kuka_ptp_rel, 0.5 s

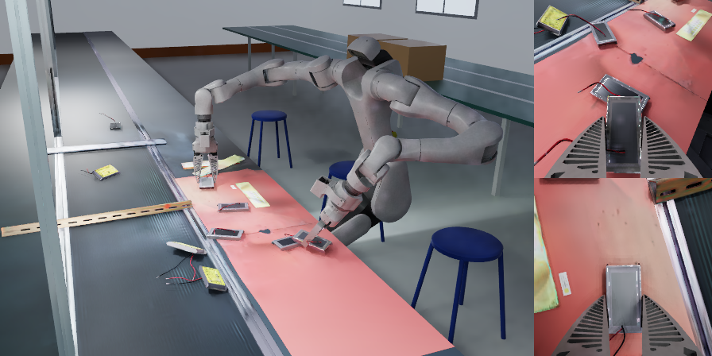R joints -8 -81 -74 -101 10 -31 72, 469 -407 28, 4 13 -99, 97 -24 0, 57. L joints 133 59 -48 -142 -39 50 -41, 297 249 39, 30 -48 -82, -77 -63 9, 59. Camera 965 1688 815, -32 -88 -34, -94 34 0

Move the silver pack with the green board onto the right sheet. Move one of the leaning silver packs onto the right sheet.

R: PTP_REL {A1 2.51, A2 -1.34, A3 1.21, A4 -2.17, A5 -0.50, A6 -1.52, A7 3.84}
R: GRIP(42.2)
L: PTP_REL {A1 -0.53, A2 -0.44, A3 -6.05, A4 -2.76, A5 -2.74, A6 4.76, A7 -2.51}
L: GRIP(42.5)
